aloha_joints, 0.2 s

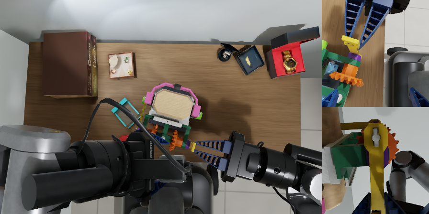R joints 20 -31 -5 -125 -119 68 5, 227 -66 303, 26 97 1, -97 26 1, 13. L joints -59 52 -21 -141 101 87 80, 201 13 353, -6 -58 -81, -99 -5 10, 74. Camera 292 5 858, 6 4 -100, 1 -100 -4
[-1.034, 0.910, -0.365, -2.466, 1.759, 1.521, 1.404, 0.73, 0.344, -0.542, -0.087, -2.186, -2.069, 1.185, 0.094, 0.13]

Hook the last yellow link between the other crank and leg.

[-1.034, 0.910, -0.365, -2.466, 1.759, 1.521, 1.404, 0.74, 0.332, -0.556, -0.081, -2.175, -2.078, 1.174, 0.154, 0.00]
